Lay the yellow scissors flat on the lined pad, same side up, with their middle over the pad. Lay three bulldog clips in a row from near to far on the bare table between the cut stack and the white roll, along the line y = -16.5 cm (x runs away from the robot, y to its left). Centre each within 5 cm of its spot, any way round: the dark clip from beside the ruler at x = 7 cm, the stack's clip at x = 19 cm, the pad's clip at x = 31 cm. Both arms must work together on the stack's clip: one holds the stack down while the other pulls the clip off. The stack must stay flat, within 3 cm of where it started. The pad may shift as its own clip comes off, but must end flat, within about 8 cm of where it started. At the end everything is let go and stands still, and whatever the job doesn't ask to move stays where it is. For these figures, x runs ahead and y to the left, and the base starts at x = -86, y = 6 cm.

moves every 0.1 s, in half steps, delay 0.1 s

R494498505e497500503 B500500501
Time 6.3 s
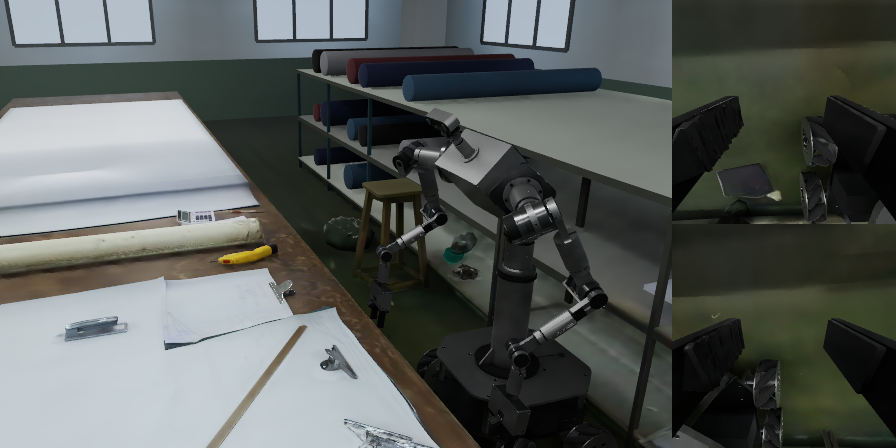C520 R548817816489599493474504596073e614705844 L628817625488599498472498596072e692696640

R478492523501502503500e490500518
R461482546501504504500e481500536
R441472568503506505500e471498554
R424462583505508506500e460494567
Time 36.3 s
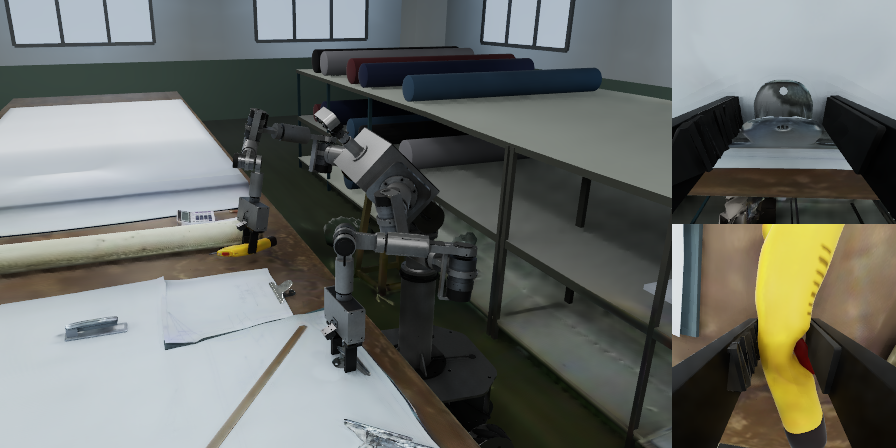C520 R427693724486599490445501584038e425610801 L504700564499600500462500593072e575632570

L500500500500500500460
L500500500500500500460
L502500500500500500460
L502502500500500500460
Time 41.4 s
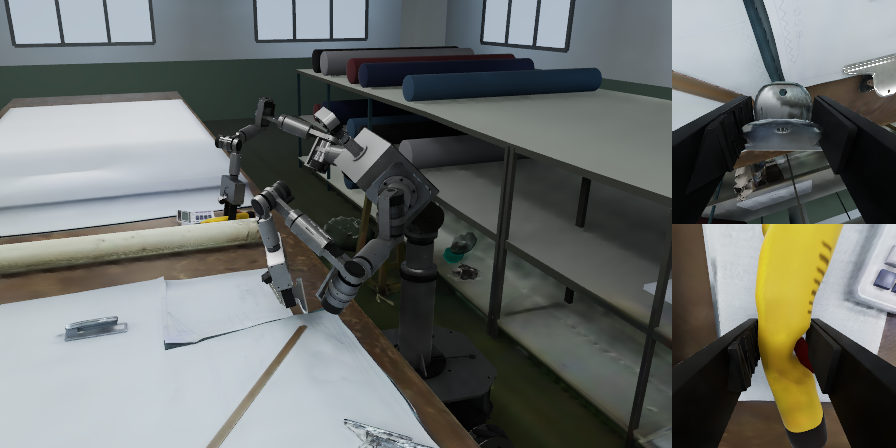C520 R398695801486599491450501587038e427610876 L468682617521595523485480597050e507645570

L490484533500508498490e462496520
L497494514e486498507
hold
hold
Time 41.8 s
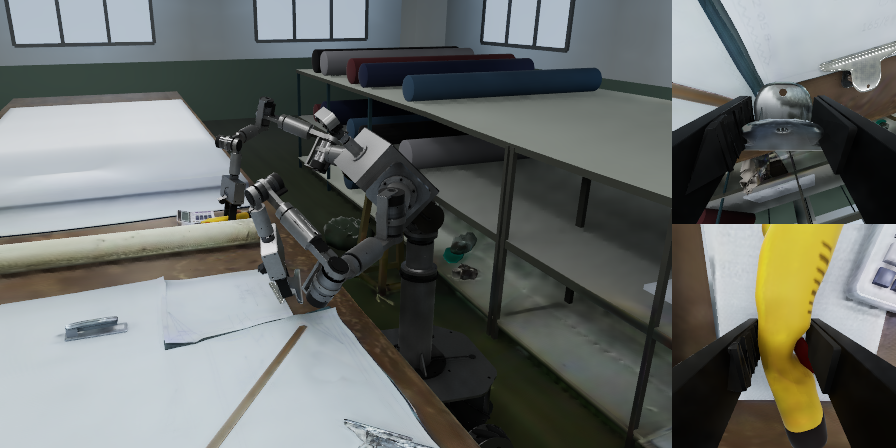C520 R398695802485599491450501587038e428610876 L467680623524595522489480597050e499644574

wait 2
L495500505e493500503
L485502521e479498511
L471506543501498496490e462494524
L458508564501498494490e444490538
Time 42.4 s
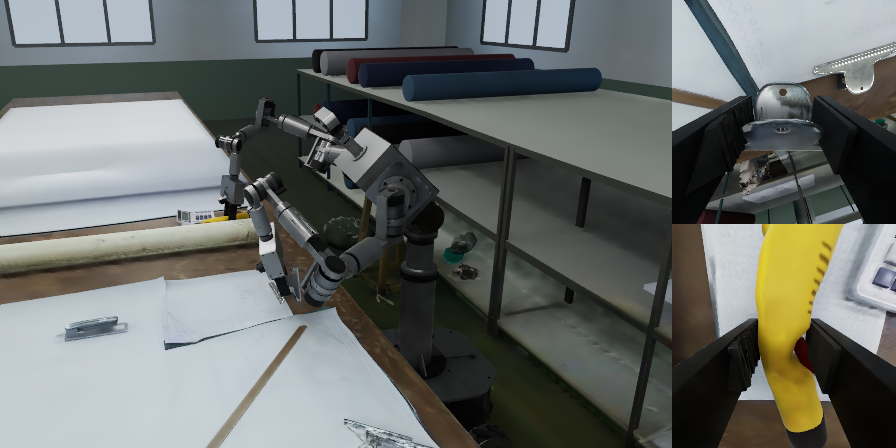C520 R398695801486599491450501587038e427610876 L464680628525594523488479597050e494643577

L449510585499498494490e430488553
L445510602497498493490e422484568
L443514618496496493490e418480583
L446518633493496494490e419478598
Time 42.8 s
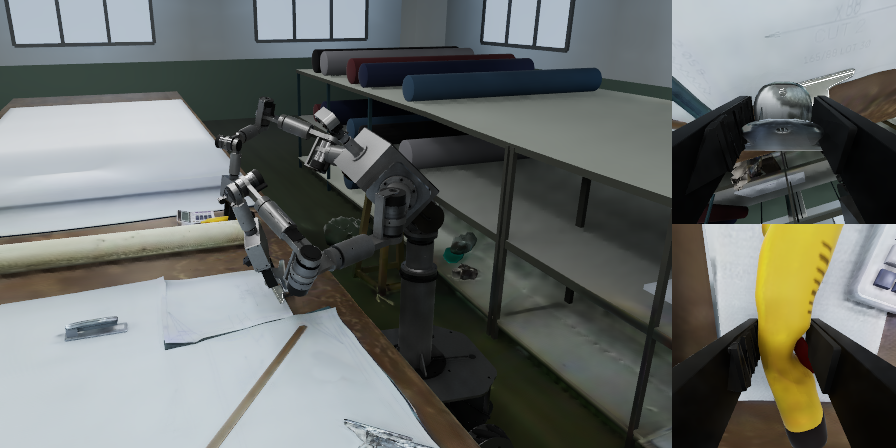C520 R398695801486599491450501587038e427610876 L452683649529593523483481597050e479640591

L451520638490494498490e425474610
L455524647488494499490e432470624
L460526649485494503490e441466634
L467528646484494508490e455466637
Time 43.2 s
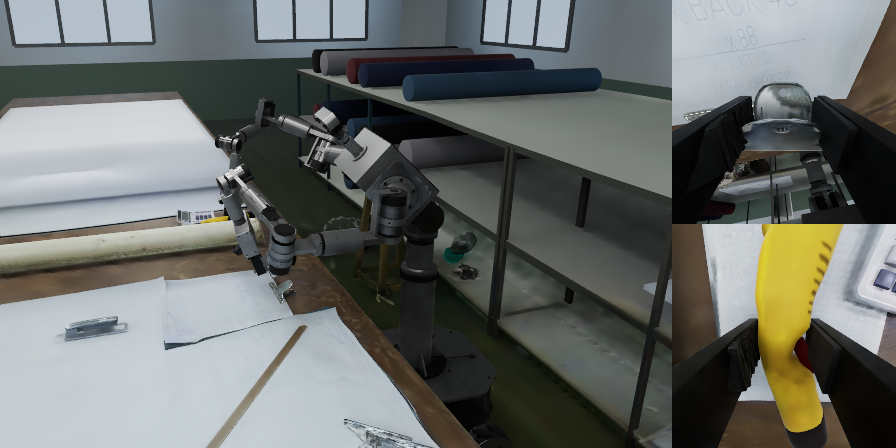C520 R398695801486599491450501587038e427610876 L442687677529594518478488597050e466635613

L474528644483494512490e471466639
L480526635484492515490e486468638
L485524624486492517490e498472629
L489520615487494520490e508474623
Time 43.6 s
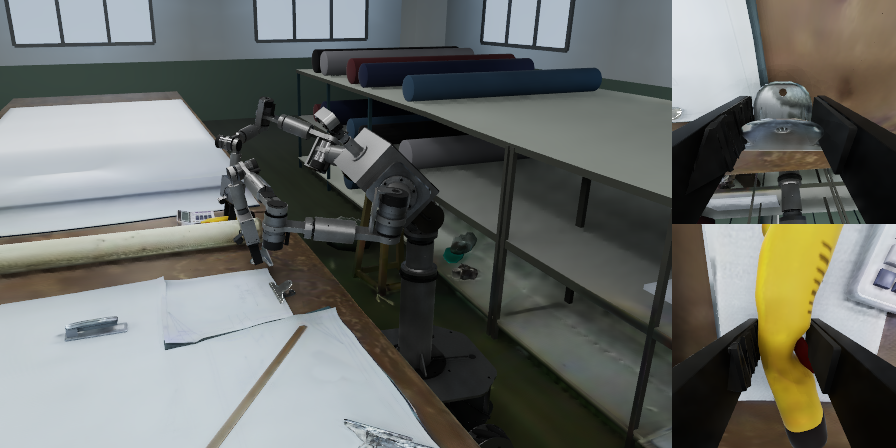C520 R398695801486599491450501587038e427610876 L436693707518598509472497596050e460628641

L492516601489496520490e517478609
L494510587491498519490e521482593
L494508568494498515490e521486575
L497504549497498512490e517490551
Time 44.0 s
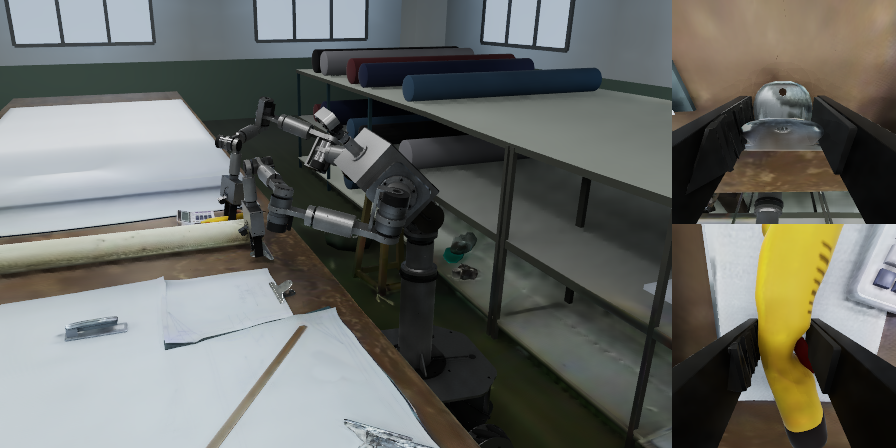C520 R398695801485599491450501587038e427610876 L434696729503600502468499595050e463624664

L499500529498500508490e510494529
L500500510e505498514
hold
hold
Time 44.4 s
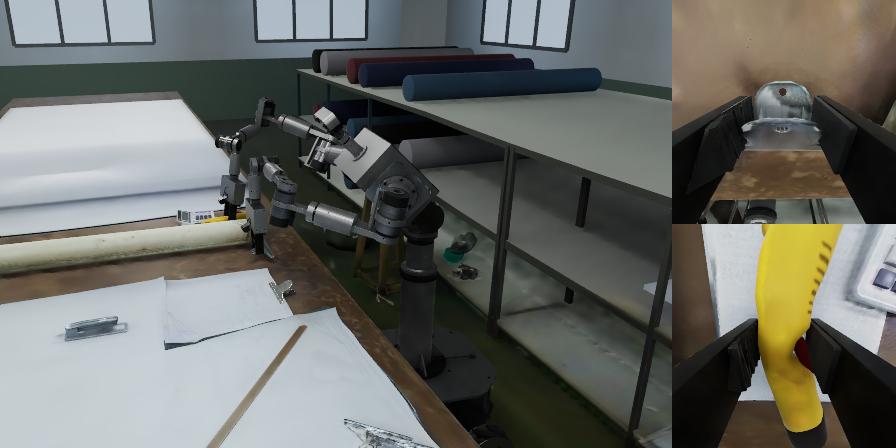C520 R398695801485599491450501587038e427610876 L434696733500600501468499595050e465623669

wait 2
R500504500 L500504500
R500508502 L500508500
R500508502 L500508500
R500506500 L500508500
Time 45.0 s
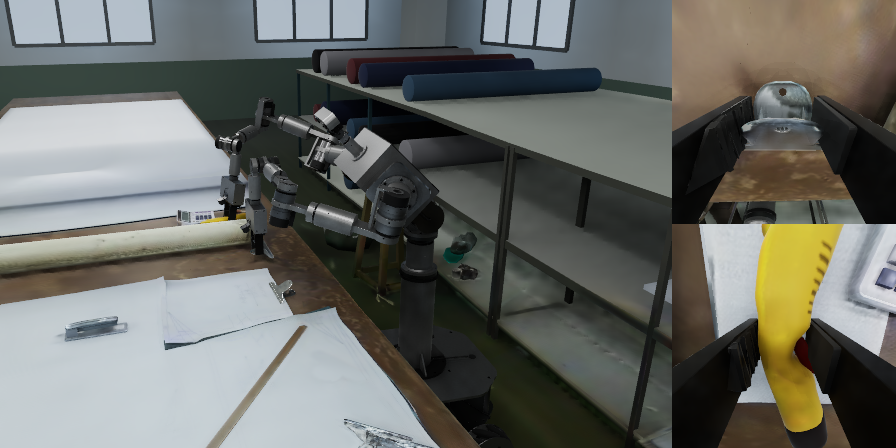C520 R398696801485599491450501587038e427610876 L433697733499600501468499595050e465623669

R500506500 L502506500
R500506500 L502506500
R500506500 L500506500
R500504500 L500504500
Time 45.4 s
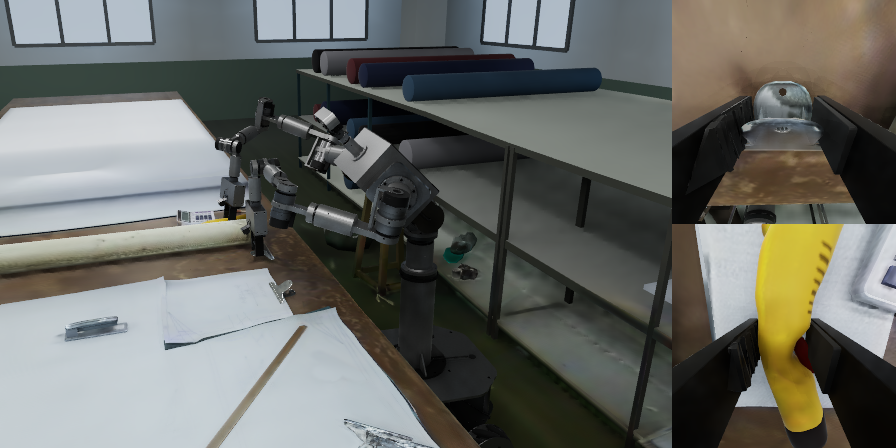C520 R398697801485599491450501587038e427611876 L434698733499600501468499595050e465624669

R502504500 L500504500
R501506502 L500506500
R500506502 L500506500
R500504500 L500504500
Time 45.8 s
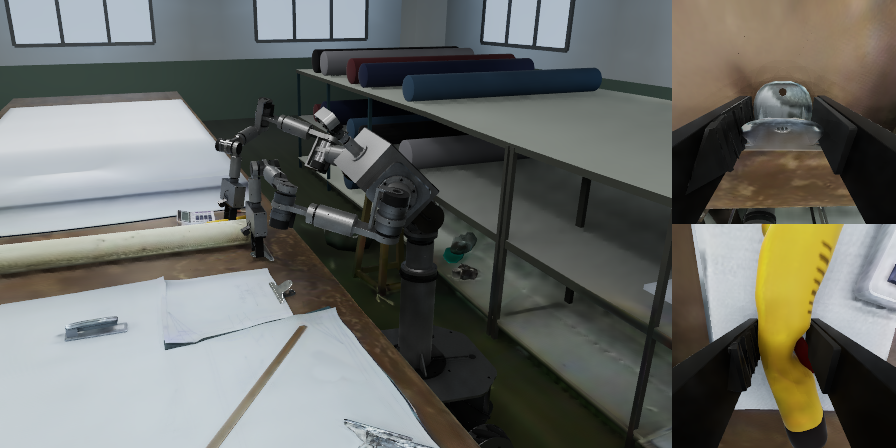C520 R398698801485599491450501587038e427611876 L434699733499600501468499595050e465624669

R500504500 L500504500
R500504500 L500504500
R500504500 L500504500
R500504500 L500506500
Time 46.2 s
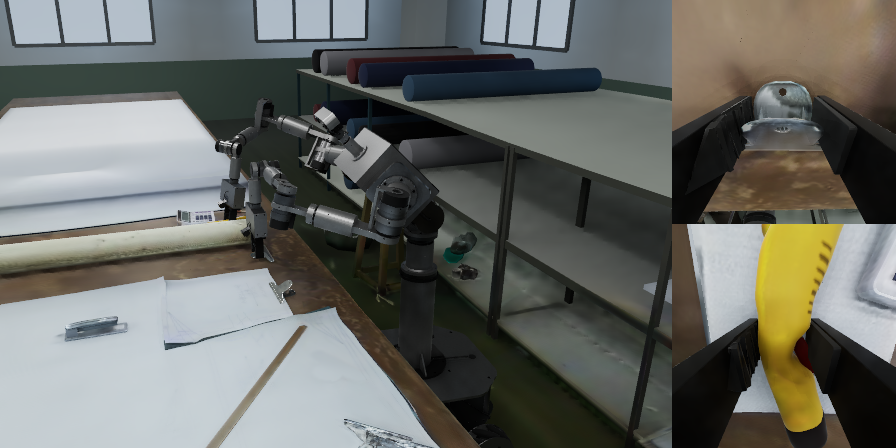C520 R398699801485599491450501587038e427611875 L434700733499600501468499595050e465625669

R500504500 L500504500
hold
hold
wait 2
R500500500500500500535 L500500500500500500522
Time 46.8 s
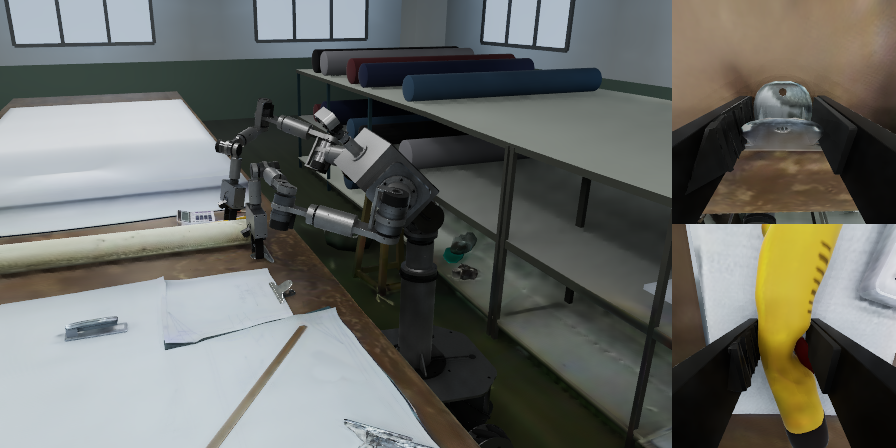C520 R398699801485598491450501587038e427611875 L434701733499600501468499595050e465625669

R500500502500500500535 L500500500500500500522
R500500502500500500523 L500500500500500500512
hold
hold
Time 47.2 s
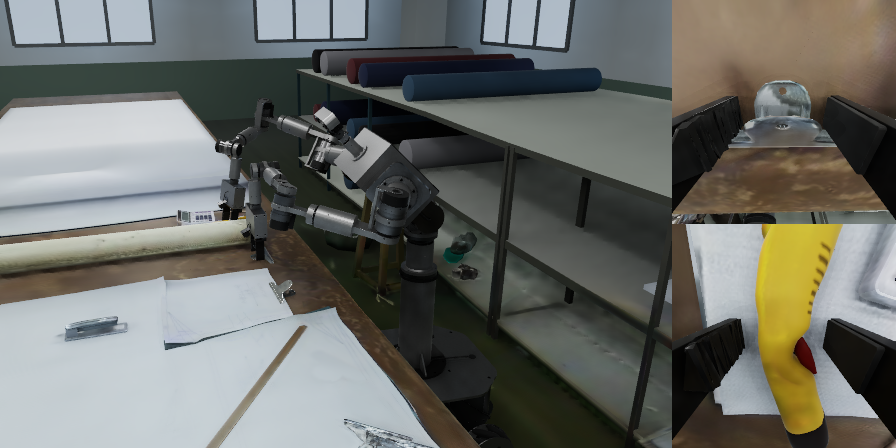C520 R398699801485598491450501587072e427611876 L434701733499600501468499595072e465624669

hold
R500488500 L500488500
R500476500 L500476500
R500472498 L500472500
R500484500 L500484502
R498484500 L500484502
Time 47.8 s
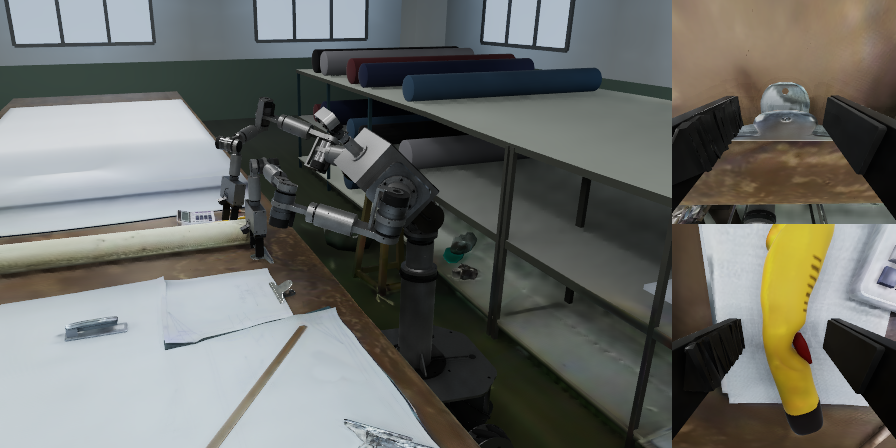C520 R398695801485598491450501587072e427610876 L433697732499600501467499594072e465622669

R500476500 L500476500
R500472500 L500472502
R500482500 L500482502
R499482498 L500482500
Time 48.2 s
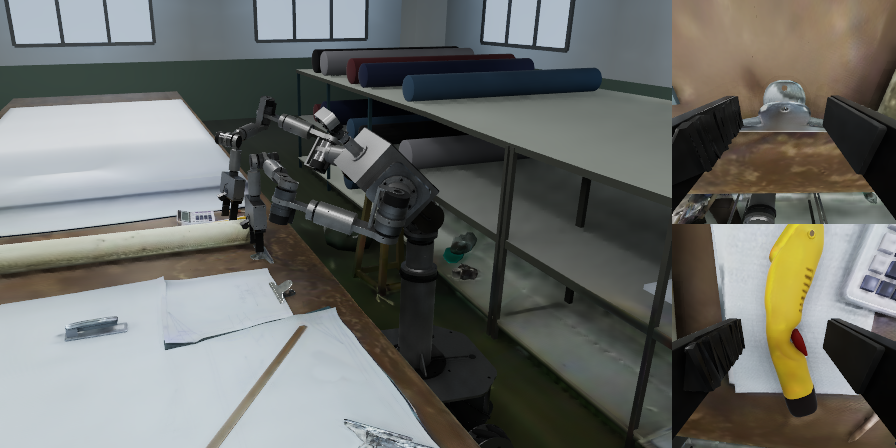C520 R398690801485598491450501587072e428609876 L433692732499600501467499594072e466620669

R500476500 L500476500
R500472500 L500472502
R498484500 L500484502
R498496500 L500496500
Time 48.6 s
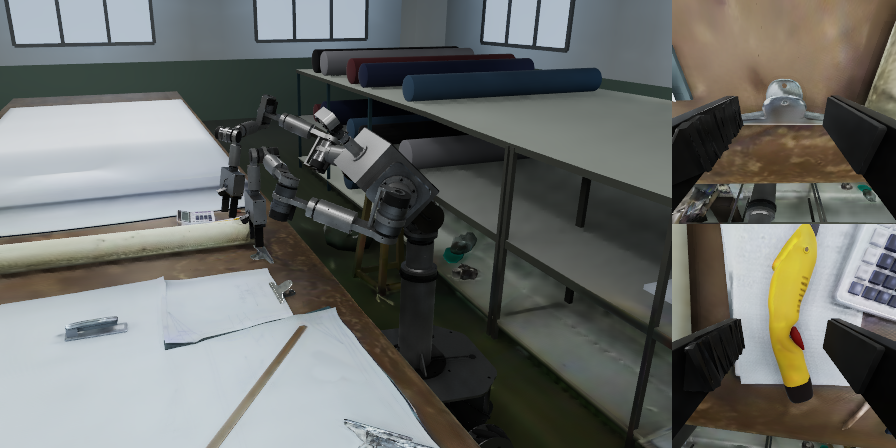C520 R398686801485598490450501587072e429608876 L433687732499600501467499594072e466618670

hold
hold
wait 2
L490498491500500502500e499494496
L463492465498498510500e495480476
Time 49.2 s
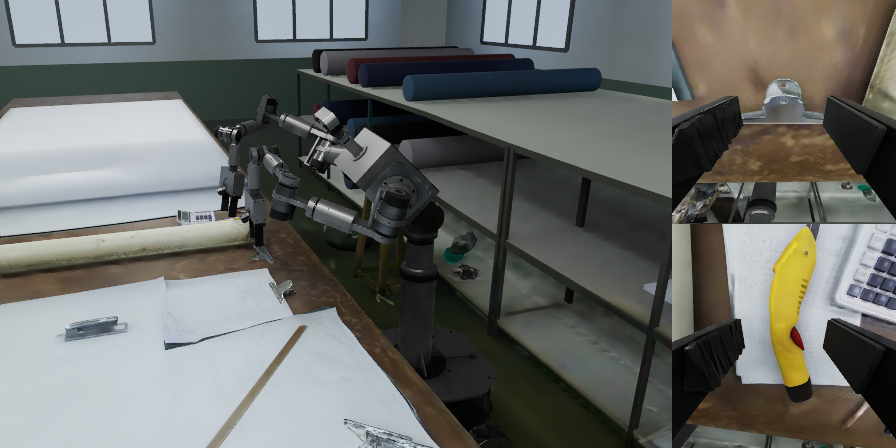C520 R398686801485598490450501587072e429608876 L433687732499600501467499595072e466616667

L435488429494496517500e492464449
L415486391491492520500e493452426
L410486358491490520500e496442404
L422492334490488516500e505440392
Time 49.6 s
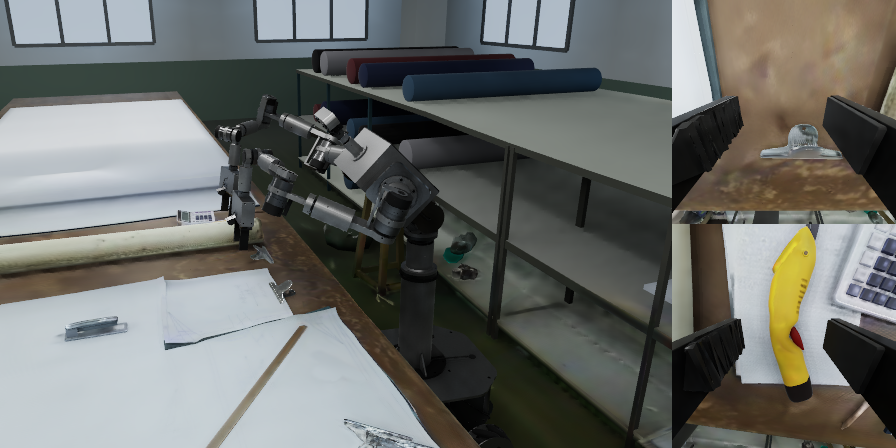C520 R398686801485598491450501587072e429608876 L416685711484599495464499593072e465608654

L443500322493486511500e515444386
L466514321495484505500e521452384
L493520340500484500500e527464395
L514526370503486497500e527472410
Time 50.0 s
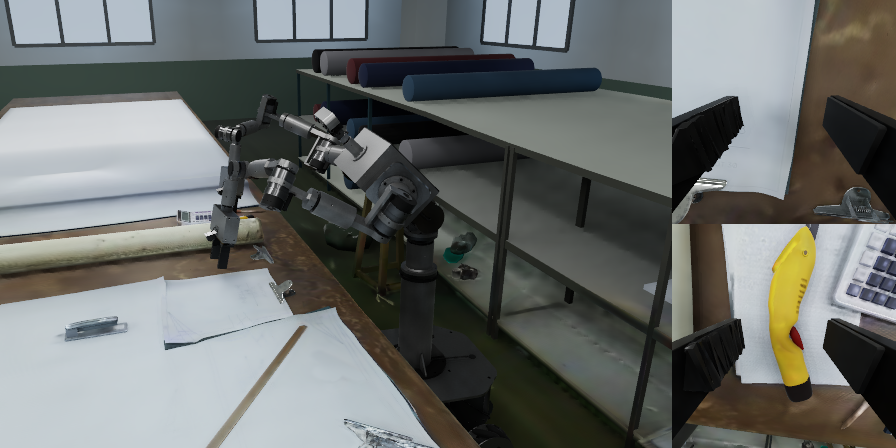C520 R398686801485598491450501587072e429608876 L408687679480598491455500590072e468599634

L521524402503488495500e522484431
L515516444503494495500e514492460
L507506479e506498485
hold
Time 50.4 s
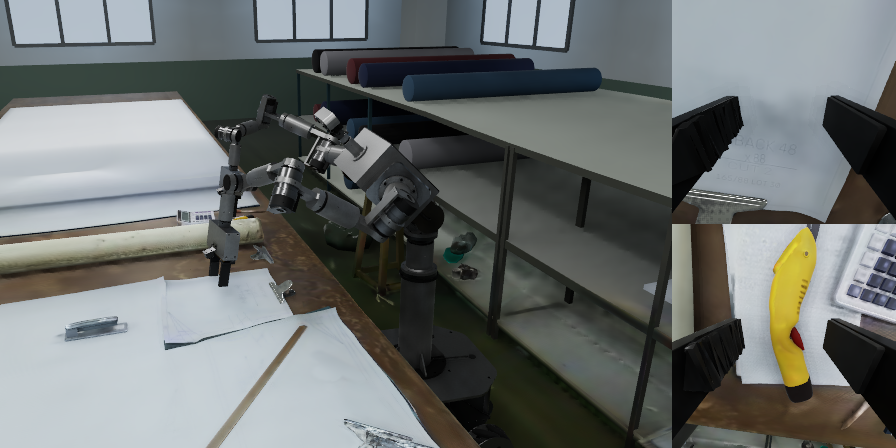C520 R398686801485598491450501587072e428608876 L412691661484598491450499586072e472595621

hold
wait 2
R489498493e496498493
R458492478499502506500e489498477
R419484460495506511500e479500460
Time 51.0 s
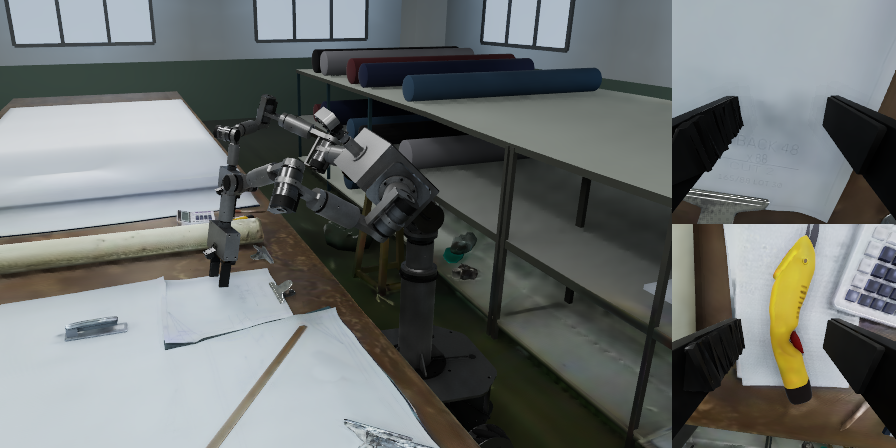C520 R394684799483598490451500587072e427608873 L412691661484598491450500586072e472595621

R393480448493508513500e472502444
R382484441493508513500e469508433
R384492442495508511500e467514424
R393502448496510509500e470520425
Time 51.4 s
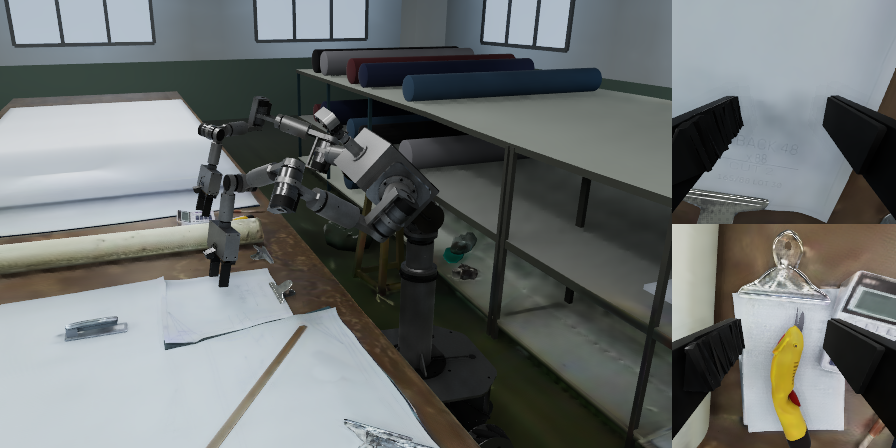C520 R372681789474596487456500590072e422608863 L412691661484598491450499586072e472595621

R414510455496508507500e476522435
R436514468497506503500e482520446
R465512483500504502500e489514467
R487506495e497506487
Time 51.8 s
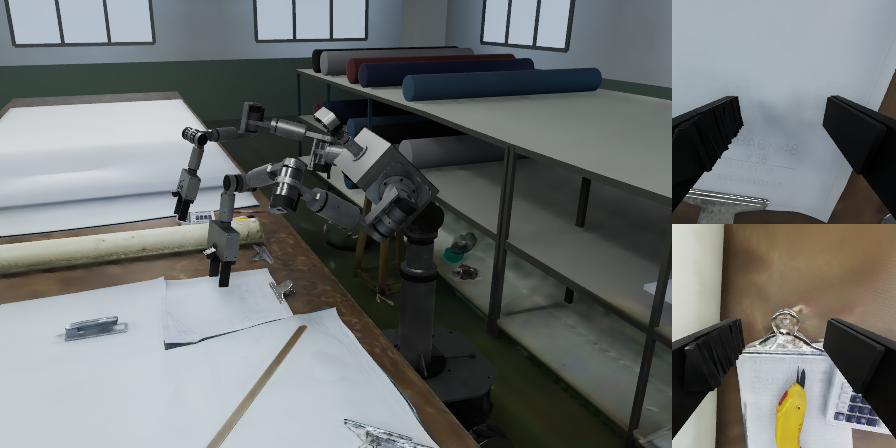C520 R354682780468594486461500592072e417612851 L412691661484598491450499586072e472595621

R499500498
hold
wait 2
R494512499
R488522497
